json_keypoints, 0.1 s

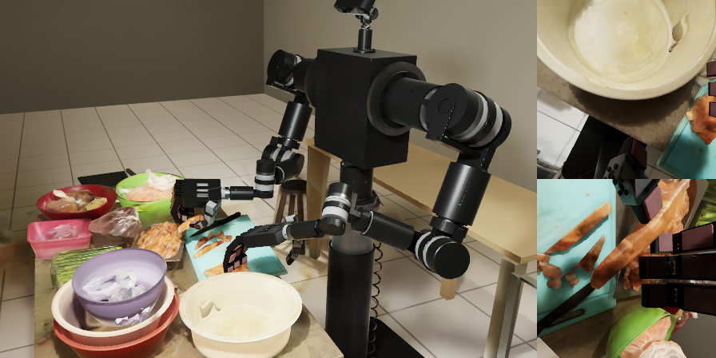R 580 -294 139, 73 30 -62, 41 -91 5, 14, tips -22 93 158, -30 119 148, -39 123 110, -37 142 86. L 421 115 132, -55 -63 -54, -80 22 56, 117, tips -35 -91 163, 57 -215 209, 52 -241 184, 46 -262 153. Base. Camera 1072 1351 926, -42 -84 -34, -89 45 0
{"right": {"points": [492.2, -329.8, 212.9, 572.6, -278.7, 138.0, 586.5, -309.3, 139.6], "thumb": [-21.9, 93.3, 158.4], "index": [-30.2, 118.8, 147.9], "middle": [-38.9, 123.1, 110.3], "ring": [-36.9, 142.1, 85.6]}, "left": {"points": [487.3, 190.6, 196.9, 366.0, 130.1, 169.9, 475.8, 99.7, 93.4], "thumb": [-34.7, -91.1, 163.4], "index": [56.5, -214.9, 208.8], "middle": [52.5, -241.4, 183.5], "ring": [46.2, -261.5, 153.5]}, "base": [0.0, 0.0, 0.000]}

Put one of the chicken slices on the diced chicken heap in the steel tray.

{"right": {"points": [512.8, -353.2, 220.7, 598.2, -307.1, 148.2, 609.7, -338.0, 149.6], "index": [-30.6, 118.6, 147.8], "middle": [-38.8, 123.6, 110.6], "ring": [-36.9, 142.2, 85.7]}, "left": {"points": [487.4, 190.6, 196.8, 365.9, 130.4, 169.8, 475.8, 99.7, 93.2], "thumb": [-34.3, -91.1, 163.9], "index": [56.8, -214.9, 208.8], "middle": [53.2, -241.1, 183.2], "ring": [47.0, -261.8, 153.6]}}
